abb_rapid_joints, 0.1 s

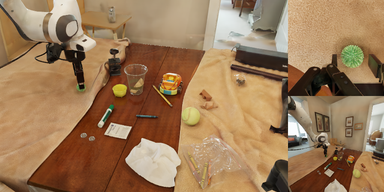R joints 31 35 -10 -110 8 144 57, 582 229 42, 0 -1 -100, 64 77 -1, 55. Camera -34 -444 595, 70 41 -58, 51 -86 0
MoveAbsJ [31.5,34.8,-10.2,-110.1,8.1,143.8,57.1], vmax, fine, tool0;
g_MoveTo 55.1;

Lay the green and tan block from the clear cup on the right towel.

MoveAbsJ [26.8,29.8,-7.3,-112.8,16.1,142.9,54.6], vmax, fine, tool0;
g_MoveTo 54.8;
